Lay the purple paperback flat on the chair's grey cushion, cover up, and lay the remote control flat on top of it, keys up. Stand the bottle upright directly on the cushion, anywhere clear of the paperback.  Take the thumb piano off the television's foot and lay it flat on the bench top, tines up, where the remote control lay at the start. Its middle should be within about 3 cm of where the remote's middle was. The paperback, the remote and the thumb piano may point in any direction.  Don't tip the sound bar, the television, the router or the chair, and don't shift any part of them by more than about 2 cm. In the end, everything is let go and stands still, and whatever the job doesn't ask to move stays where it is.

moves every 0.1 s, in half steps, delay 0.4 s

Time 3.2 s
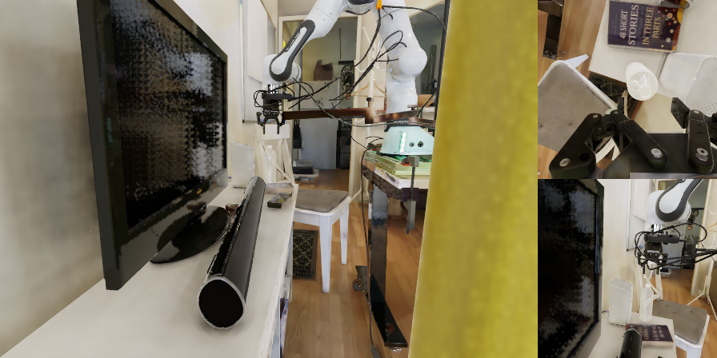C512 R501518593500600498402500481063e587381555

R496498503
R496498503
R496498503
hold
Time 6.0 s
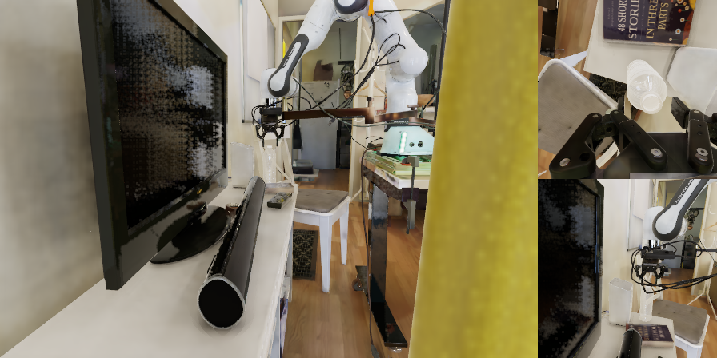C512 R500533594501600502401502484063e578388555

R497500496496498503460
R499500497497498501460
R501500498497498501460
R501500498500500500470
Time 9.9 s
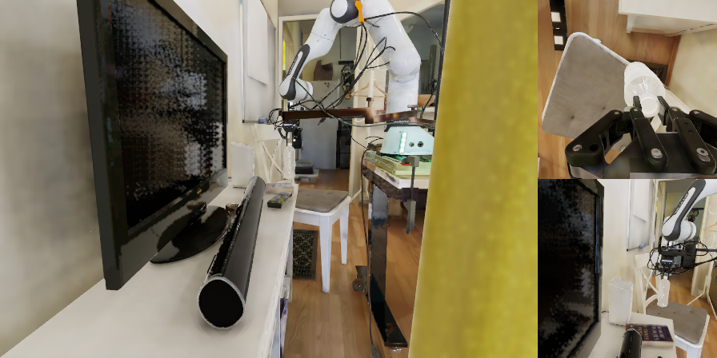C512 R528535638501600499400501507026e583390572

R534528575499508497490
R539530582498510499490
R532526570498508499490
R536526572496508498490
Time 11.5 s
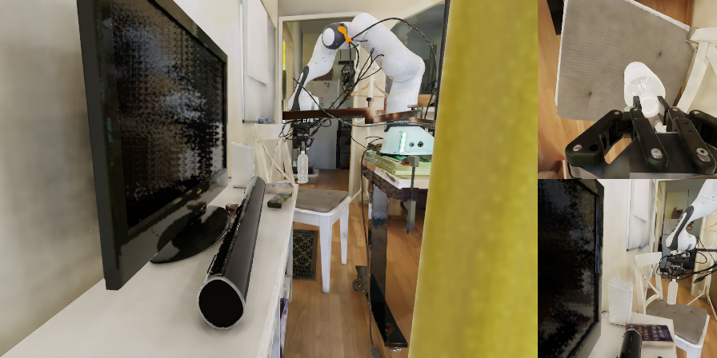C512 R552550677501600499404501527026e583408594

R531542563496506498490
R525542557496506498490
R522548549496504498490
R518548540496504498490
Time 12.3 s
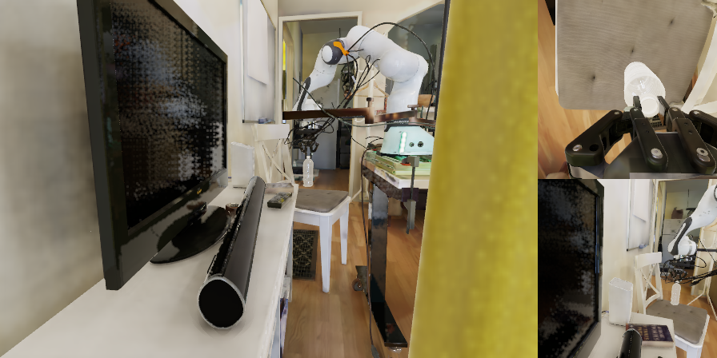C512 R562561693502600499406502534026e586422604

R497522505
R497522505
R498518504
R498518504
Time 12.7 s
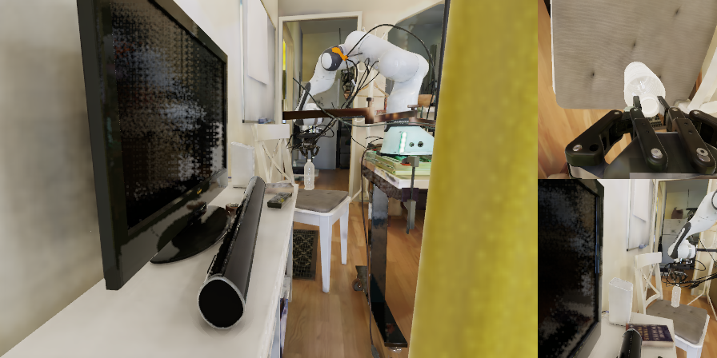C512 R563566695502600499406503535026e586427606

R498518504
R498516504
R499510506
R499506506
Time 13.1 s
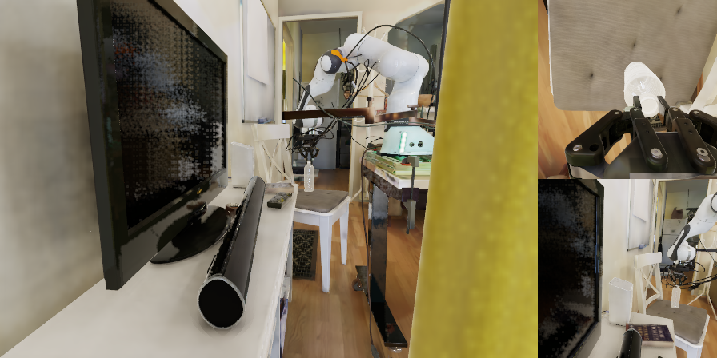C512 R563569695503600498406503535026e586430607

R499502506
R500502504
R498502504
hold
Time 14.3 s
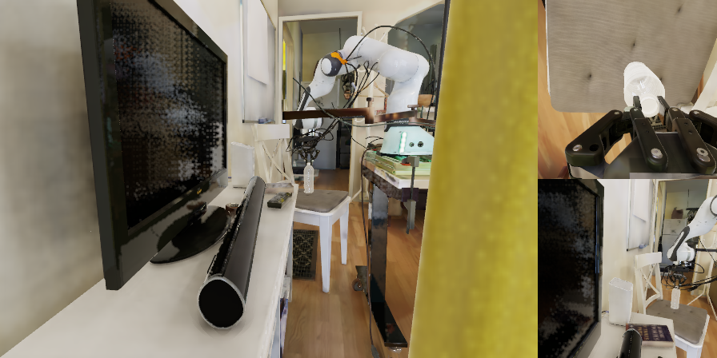C512 R563571696502600497406503535026e586432608

R501500498500500500534
R502500501500500500525
R502498501500500500515
R503496504500500500506
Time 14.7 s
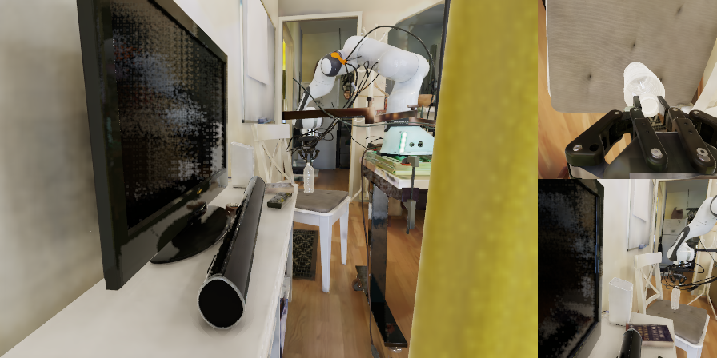C512 R563571696502600496406503535034e586432608

R501496503
R502498501
hold
hold
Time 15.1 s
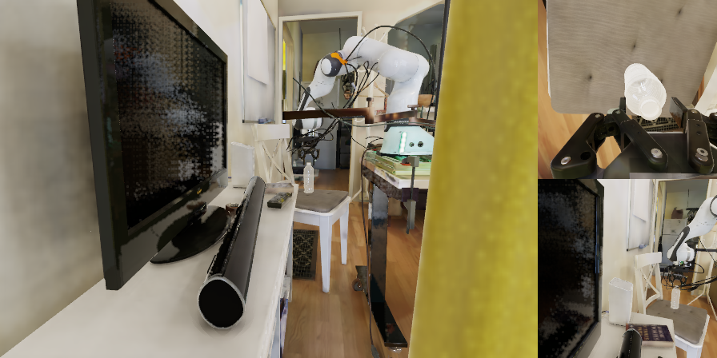C512 R563571696502600496406503535059e586433608

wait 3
R499478497
R498458495
R492440480503500499500
R487426462504498497500
R482430433503496495500
R478436411504494493500
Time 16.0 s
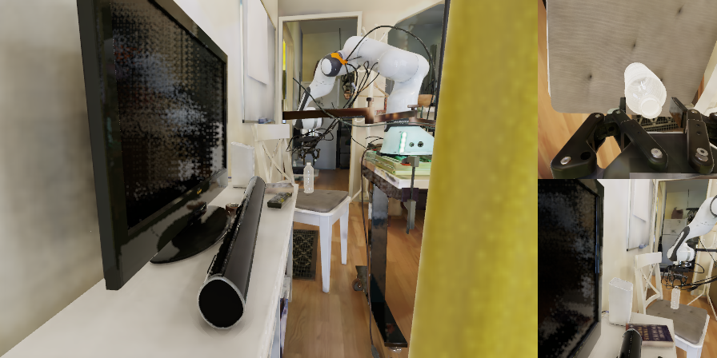C512 R563570696502600496406503535059e586431607

R484450411506494492500
R486462408508496493460
R489472405509496491460
R487476400511498492460
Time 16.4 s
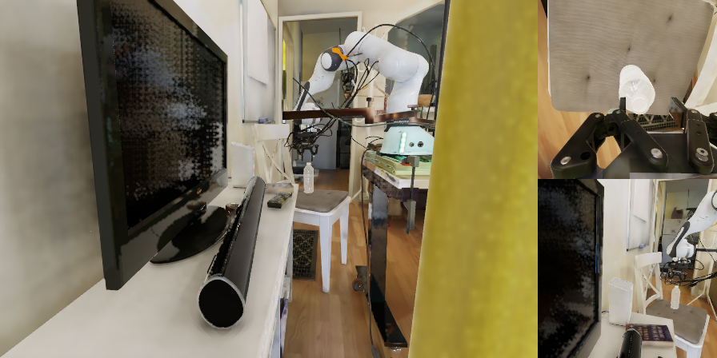C512 R558562692501600496406502533059e585425604

R495478421511498492460
R493478420511498492464
R491476420511498492474
R487476413511498492484
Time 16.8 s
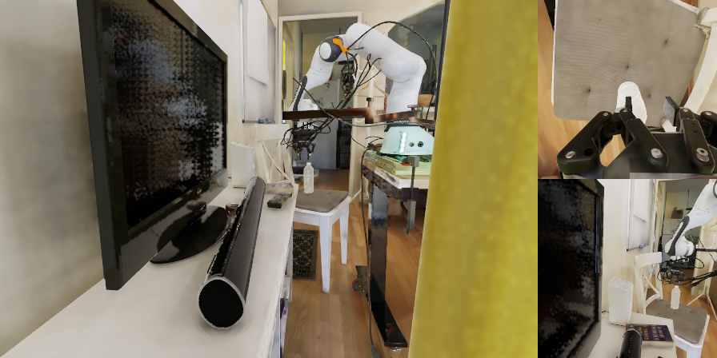C512 R552560680503600498404503529035e581417597

R494476428510498494495
R490476426512498495500
R489476423512498495500
R486476415512498495500
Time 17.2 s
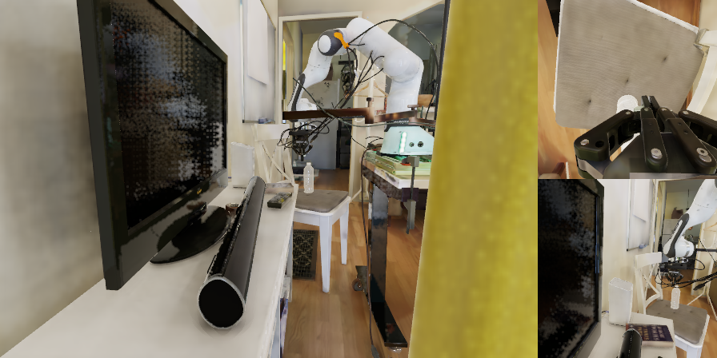C512 R548560668505600500404505526000e577412591

R490476430512498495500
R487476427512498495500
R486476426512498495500
R483476418513496496500
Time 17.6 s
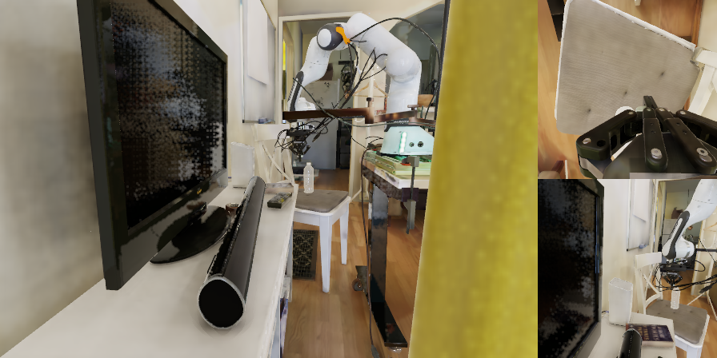C512 R543559657506600502403506523000e574409584

R488476434513498497500
R486476430513498497500
R487474428511498496500
R481474421511496496500
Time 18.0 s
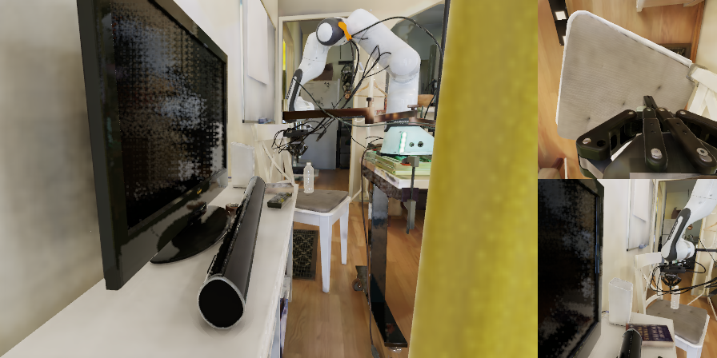C512 R539559646508600504402507521000e571406577

R487476437510498498500
R484476434511498501500
R482476433511498501500
R478476424512498504500
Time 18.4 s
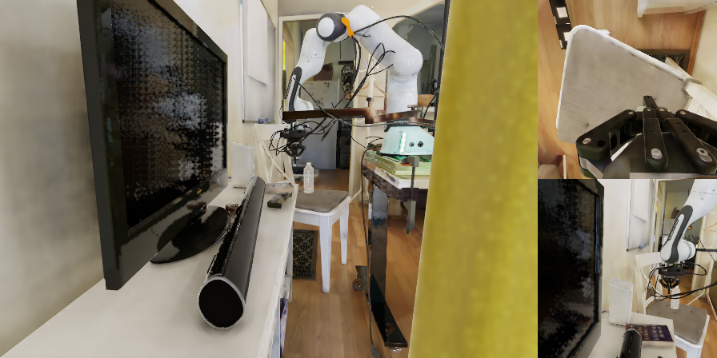C512 R534558635510599507402509518000e568404569

R484476438510500503500
R479478434509500504500
R477478435508500506500
R471478428509500509500
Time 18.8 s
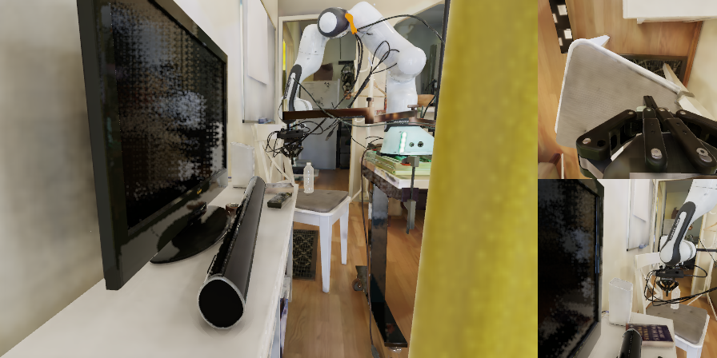C512 R529558624510599509402508515000e567402562

R478480440507502508500
R475480434506502510500
R470482429505504512500
R463482421504504513500
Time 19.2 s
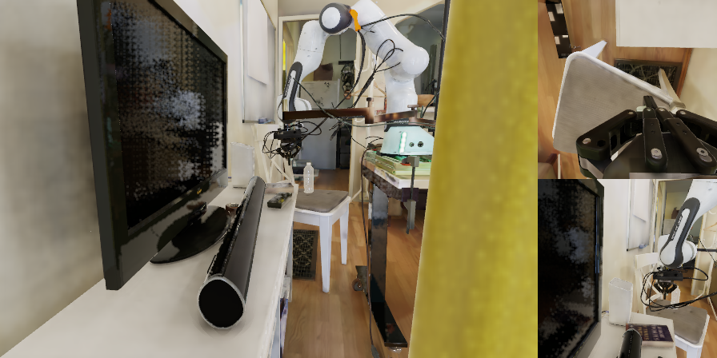C512 R524557613508599511401507513000e566401556

R472482435504504511500
R471482432503504513500
R469482428503506513500
R463482421504506515500
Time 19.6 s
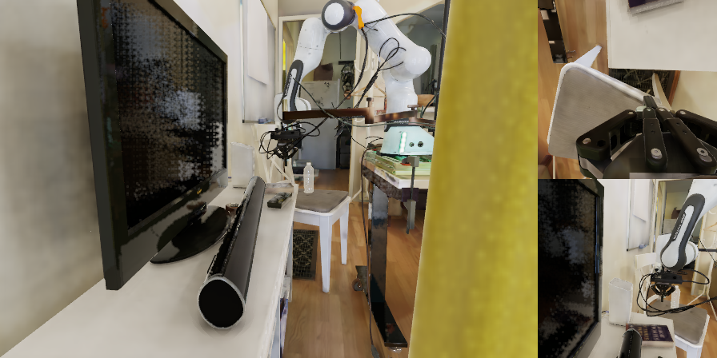C512 R519557603505599512401504512000e565400551

R472482435503506513500
R471484432504504513500
R470484429504506515500
R465484422504506515500
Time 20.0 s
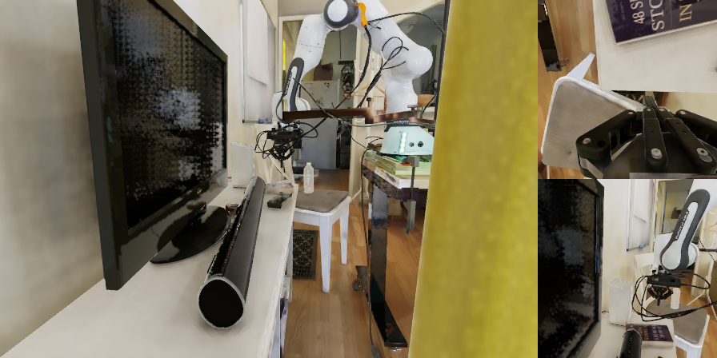C512 R513557593501599511401500512000e565400546

R473484437503506513500
R470486436503502513500
R462488437503500513500
R459490435502500514500
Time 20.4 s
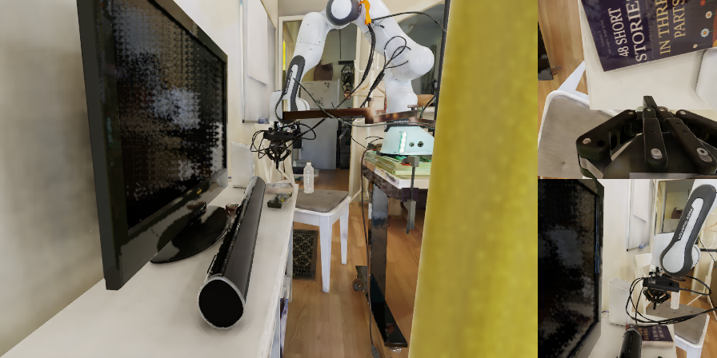C512 R507556582496599511401495511000e565400541

R445496435500494513500
R434504436498488513500
R445506459499490511500
R438516476498484508500
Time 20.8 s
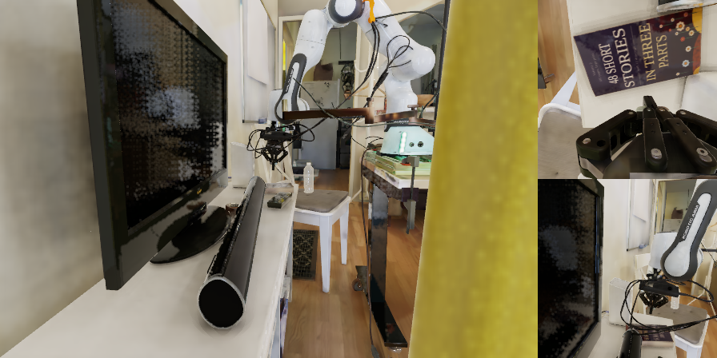C512 R502556571492599511401491509000e565400537

R434526489499478506500
R422532499497476505500
R414536506498476504500
R414540506501482503500
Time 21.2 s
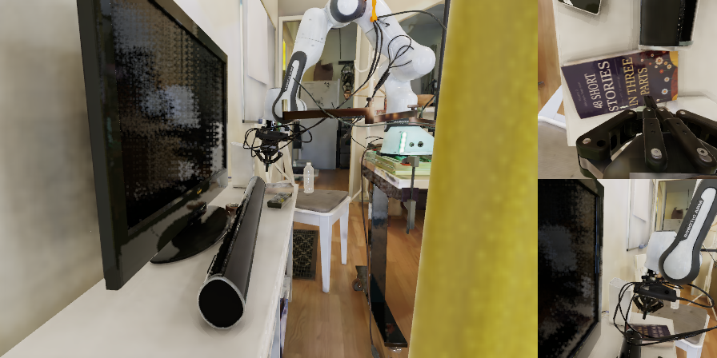C512 R494556561488599507401488503000e564402536

R415540505501488503500
R437532500502492501500
R447534498
R453534499504498502500
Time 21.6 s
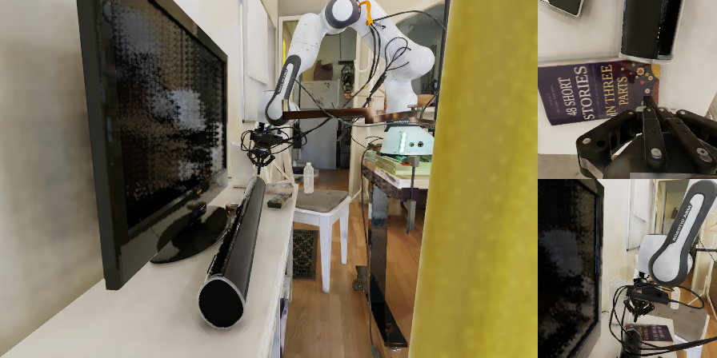C512 R484560560485599504401485492000e560407538

R465528503
R474532503
R481532502
R485528504
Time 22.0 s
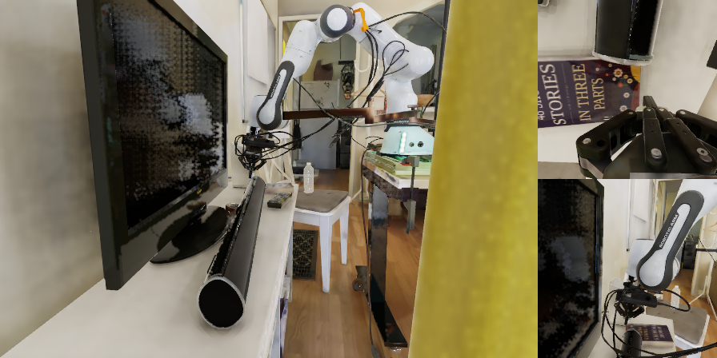C512 R475564560484599503402485489000e557414538

R487526503
R492524503
R494524504
R495520502
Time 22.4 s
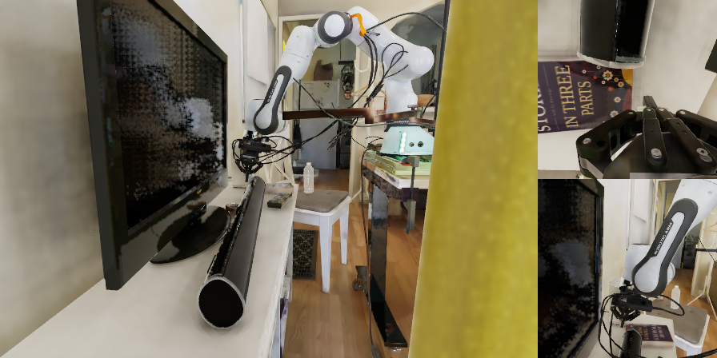C512 R473568559484599504402484488000e555418538

R495520502
R494520504
R494516504
R494512504
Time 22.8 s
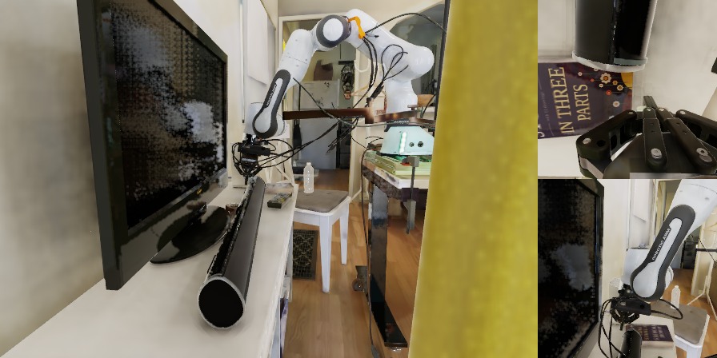C512 R472571559484599504402485488000e554421538

R494508504
R494504504
R494502504
R496500503
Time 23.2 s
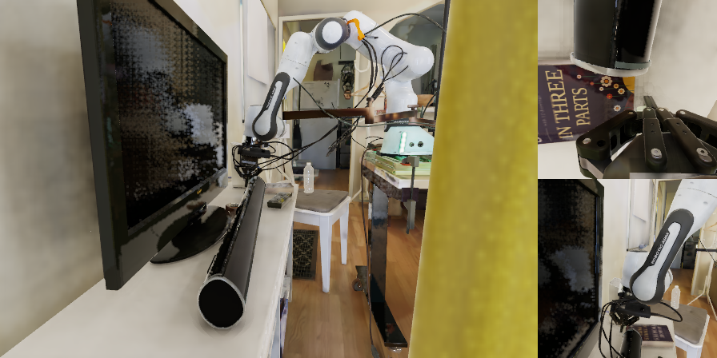C512 R472573559485599504402485487000e553423538

R496500503
hold
hold
hold
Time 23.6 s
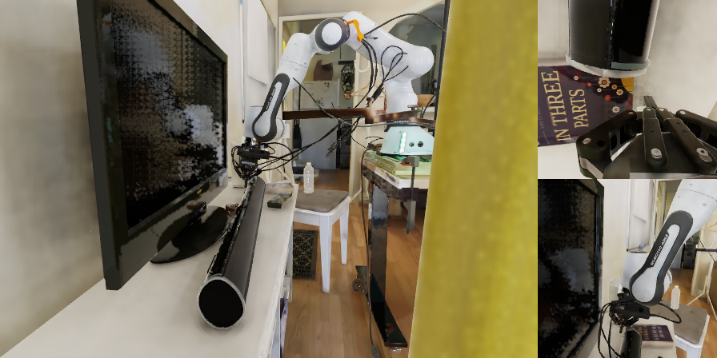C512 R472574560484599505402485489000e553424538

hold
R506500501
R513502502
R521502504
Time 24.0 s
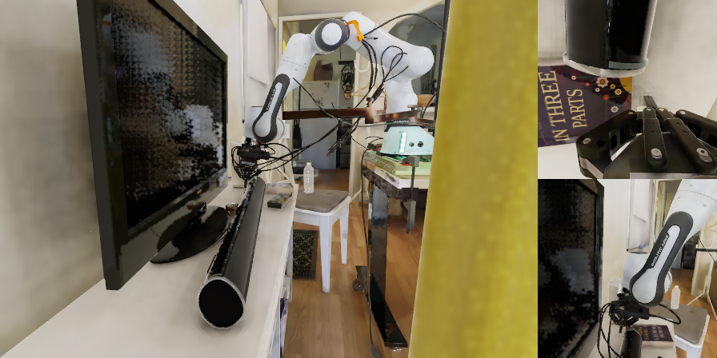C512 R471574560484599505402484489000e553424538

R530504504
R543500504497500496500
R552498504
R563492504496498496500
R574488503494498495500
R586486503492496494500
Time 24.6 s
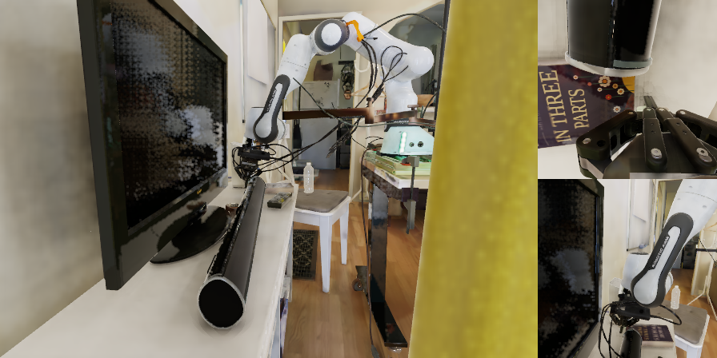C512 R473575560483598505402484490000e553424539

R589484502493496492500
R573482501495496493500
R568480498496496494500
R562482497496496496500
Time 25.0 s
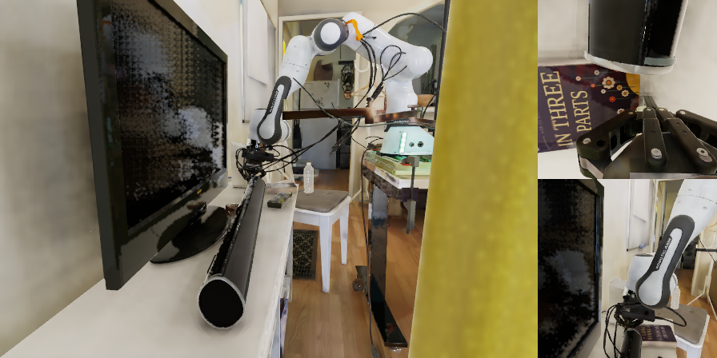C512 R479576561484599504402484491000e553423542

R560484496496498496500
R556484499496498496500
R549484500496498496500
R546486498
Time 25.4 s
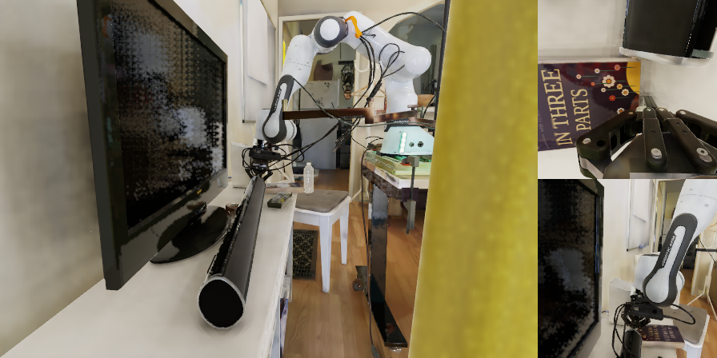C512 R485576562486599502401486491000e554420545

R546486498
R547488499
R547488499497498496500
R543488499498498495500
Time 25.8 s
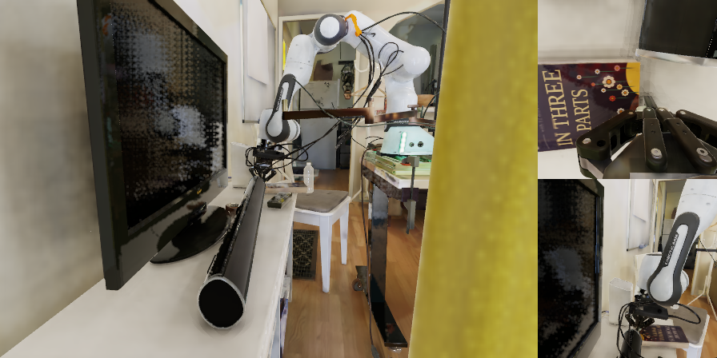C512 R489576562486599500401486491000e555418547

R538486501
R533486501
R530486499
R530486499
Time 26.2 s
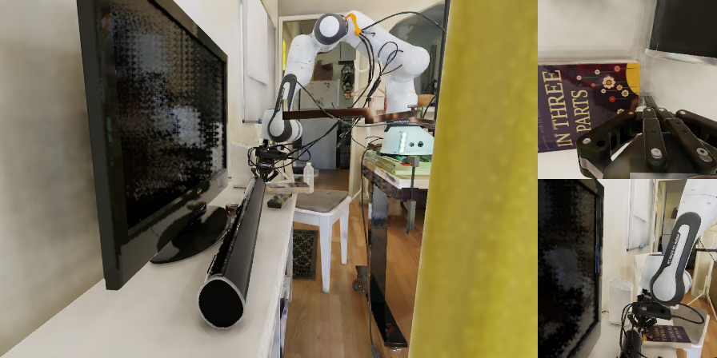C512 R491577562486599500401486491000e555418549

R530486499
R525486499
R519488498
R508492497
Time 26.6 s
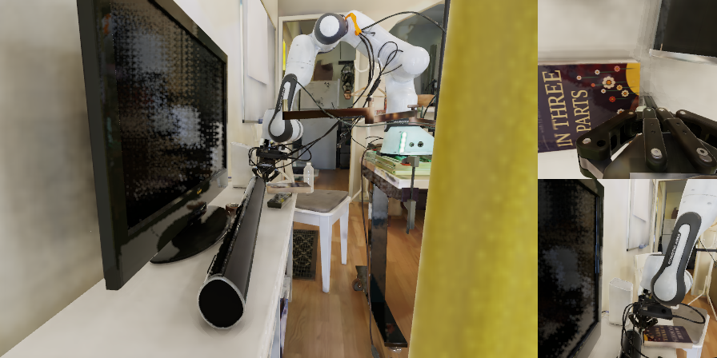C512 R492576562486599500401487491000e556417549

R502496496
hold
R496502498
R496502498
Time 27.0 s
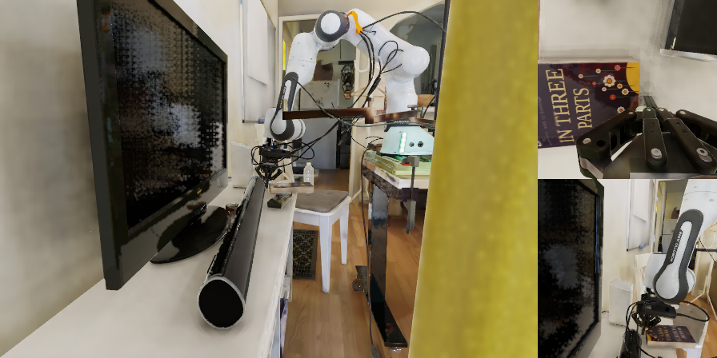C512 R496575563488599499401488490000e556415549

R496504498
R496502498
R496502500
R496502500
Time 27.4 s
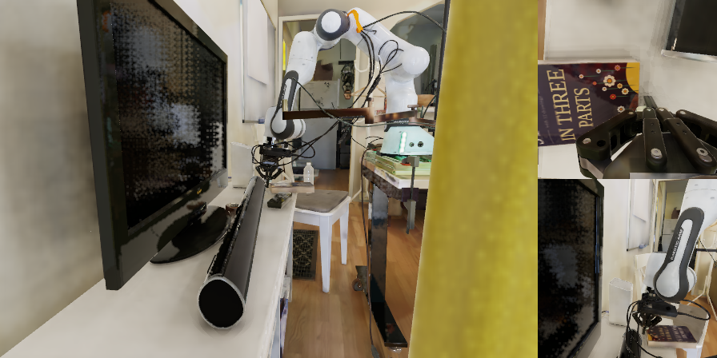C512 R496574562489599499401488490000e557414549

R496502500
R495502502
R495502502
R495502502
R494502504
R496502503
R498504504
R499504502
R499504502
R499504502
R500504500
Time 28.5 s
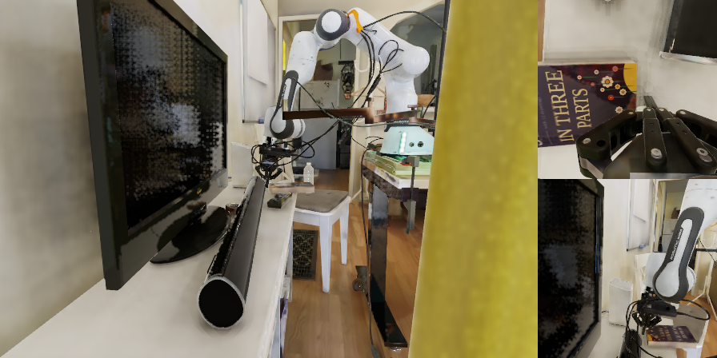C512 R496574562488599499401488490000e557414548

R500488500502496496500
R498472499503490490500
R504452497506484483500
R509436491509478478500
R525424486512472472500
R540420482513470469500
R559428480515470465540
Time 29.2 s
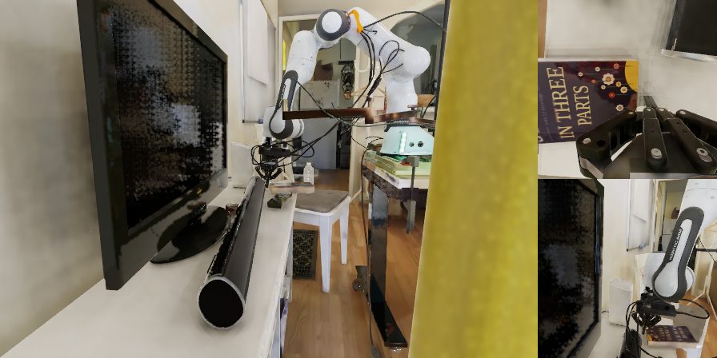C512 R496574563492600500401492487000e557413545

R575436479518468464540
R585448482519468462540
R589458484519466462540
R582472487517466462540
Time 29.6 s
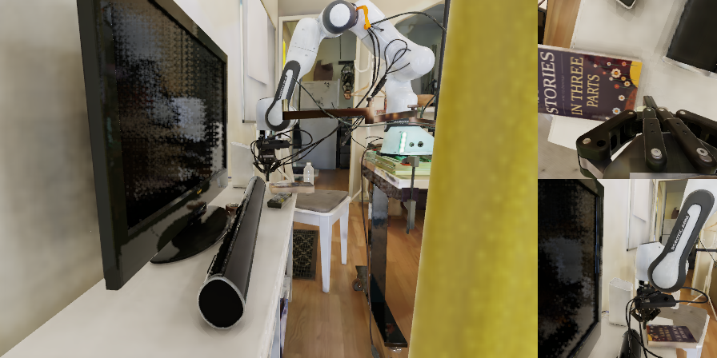C512 R498564560507600505404508472002e560408534

R573480492517466462540
R562492497519466462540
R548500502519464462536
R538510504521462466527
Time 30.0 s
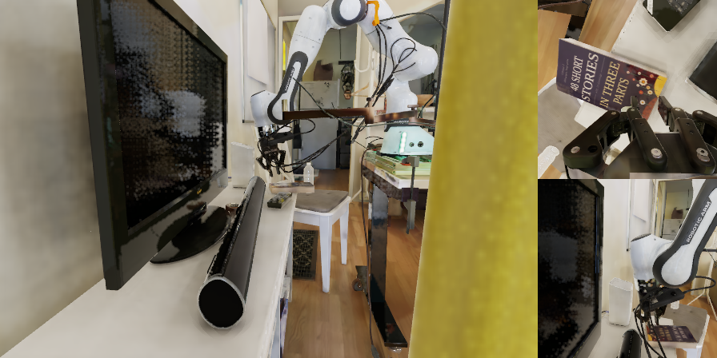C512 R508559555524596516414529457041e564404525

R533520505523460467517
R535524506525456472507
R536524504526454475500
R538520504528452480500
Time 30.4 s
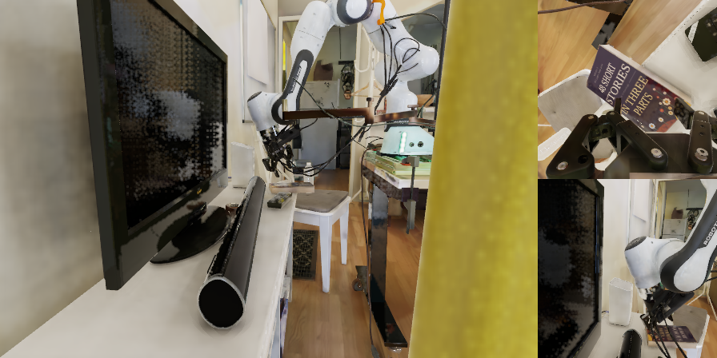C512 R517557552538588528430547447080e565406519

R542516501530450484500
R545512500530450488500
R552510499531450491500
R555508498529450492500
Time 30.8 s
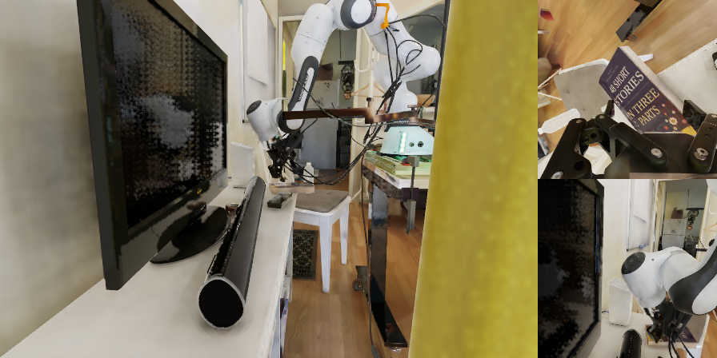C512 R523560551542579546449562440087e565411510

R555510498528448494500
R553512497525448495500
R553514497525448495500
R547520499525448495500
